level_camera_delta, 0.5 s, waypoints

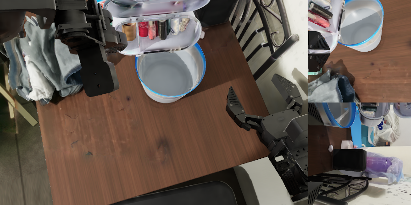R 229 635 261, -28 27 92, 96 0 29, 108. L -84 555 306, 17 92 34, -96 23 -14, 7. Camera 777, 0 95 30, 100 0 0

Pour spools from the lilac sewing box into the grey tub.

L510500515507504501493
